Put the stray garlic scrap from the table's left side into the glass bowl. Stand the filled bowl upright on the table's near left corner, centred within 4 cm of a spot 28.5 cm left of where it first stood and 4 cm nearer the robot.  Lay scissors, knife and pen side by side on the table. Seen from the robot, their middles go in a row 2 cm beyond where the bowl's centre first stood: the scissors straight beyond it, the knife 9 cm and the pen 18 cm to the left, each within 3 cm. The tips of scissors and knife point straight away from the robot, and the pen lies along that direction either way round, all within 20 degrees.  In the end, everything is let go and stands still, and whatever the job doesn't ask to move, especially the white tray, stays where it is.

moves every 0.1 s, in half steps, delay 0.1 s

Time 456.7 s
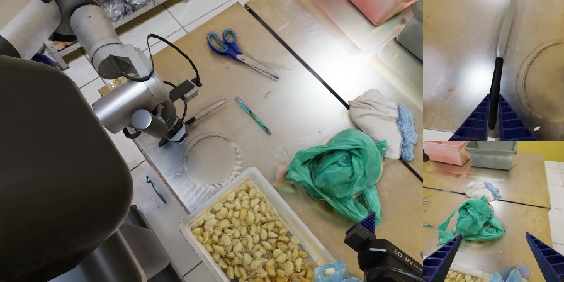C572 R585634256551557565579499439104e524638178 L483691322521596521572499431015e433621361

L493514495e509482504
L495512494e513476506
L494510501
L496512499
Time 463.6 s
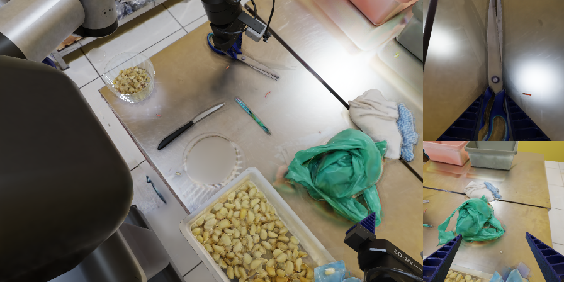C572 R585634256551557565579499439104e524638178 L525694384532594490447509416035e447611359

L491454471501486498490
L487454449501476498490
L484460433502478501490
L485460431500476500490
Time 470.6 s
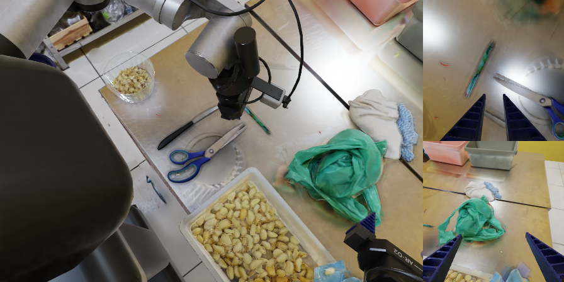C572 R585634256551557565579499439104e524638178 L526681331527596490456503410029e451599359

L524512522497532500500
L515506513497518500500
L514506512497514500500
L515506510499520502500
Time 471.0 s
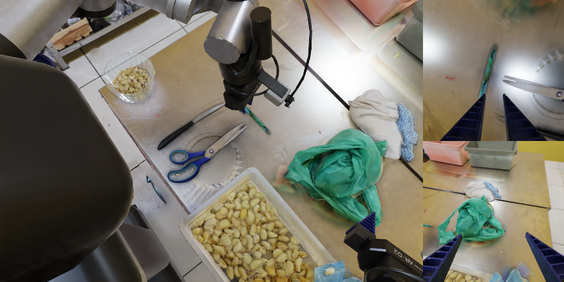C572 R585634256551557565579499439104e524638178 L530683334524596483440501420029e453601358

L512508514499516502500
L511504508497512500500
L507504507499510502500
L508504506500512500500
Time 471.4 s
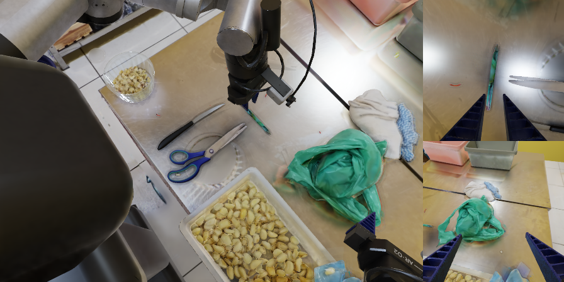C572 R585634256551557565579499439104e524638178 L532684337521596481432500427029e456603356

L509504504500512500500
L508504506499512502500
L507502505497510500500
L506500502
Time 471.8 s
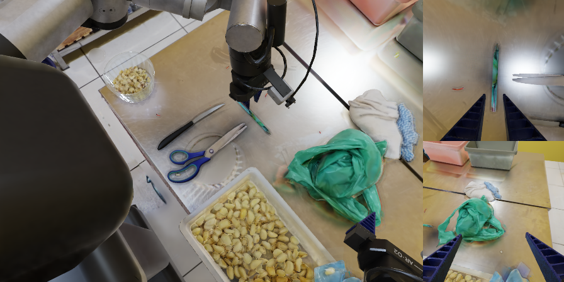C572 R585634256551557565579499439104e524638178 L533685338519596478426500433029e458604354

hold
L499500494
hold
hold
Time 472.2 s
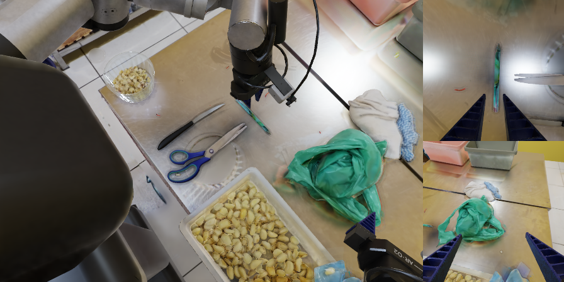C572 R585634256551557565579499439104e524638178 L533685338519596478426500433029e458604354

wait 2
L500506500
L500510497
L501514498
L500514500
L499514502
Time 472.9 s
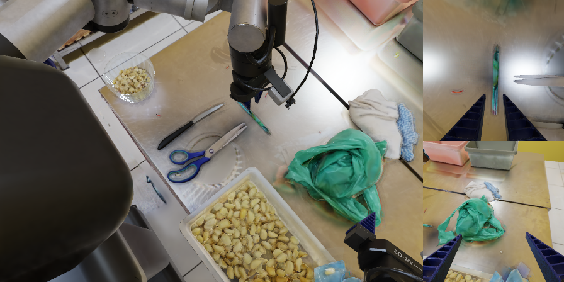C572 R585634256551557565579499439104e524638178 L533687338519596478426499433029e458605354

L500514500
L500514500
L500512500
L499512502
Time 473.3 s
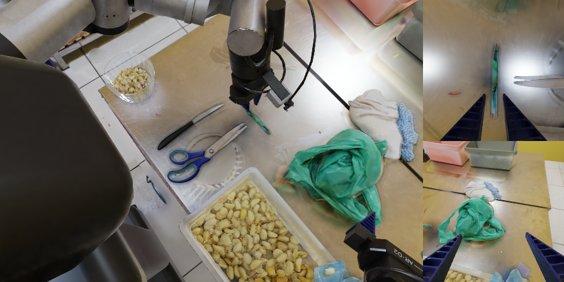C572 R585634256551557565579499439104e524638178 L533689338519596478426499433029e458607353

L500512500
L500514500
L502514501502498501500
L499514502
